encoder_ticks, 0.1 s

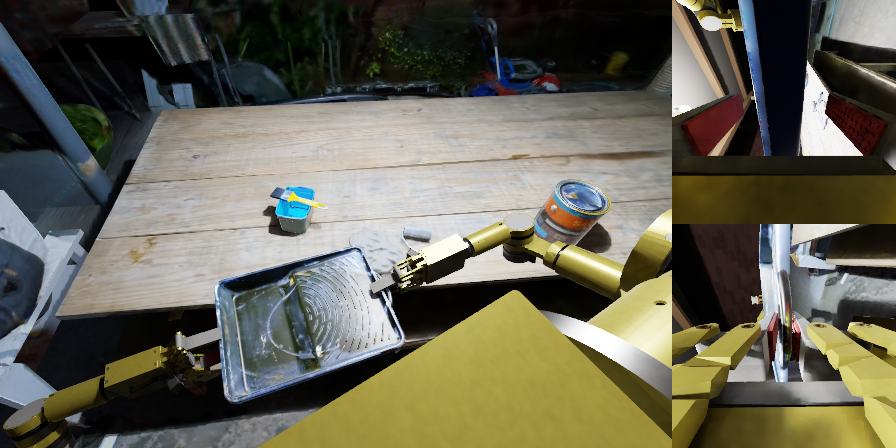R joints -111 55 -92 93 -64 75 -18, 312 -277 239, 14 97 -21, -3 -20 -98, 13. L joints -102 -76 134 -57 54 -71 34, 360 42 231, -14 -99 4, 0 -4 -100, 83. Torso joints 294. Base. Head -30 48. Camera 54 -33 858, 57 -31 -76, -48 -88 0
783,2677,997,3102,1321,2903,1844,13,883,1179,3577,1395,2660,1239,2437,83,294,0,0,2048,1708,2593

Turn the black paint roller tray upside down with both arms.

783,2677,997,3102,1321,2903,1844,0,884,1172,3583,1390,2664,1252,2433,83,294,0,0,2048,1709,2592
